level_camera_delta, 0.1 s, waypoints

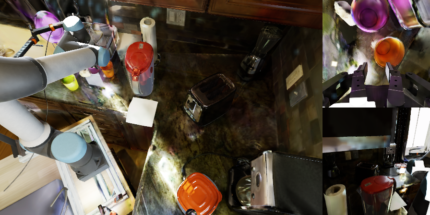R -345 820 722, 10 99 11, 68 -15 72, 35. Camera 962, 0 88 48, 100 0 0

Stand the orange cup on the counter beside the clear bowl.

R492518508500500500501
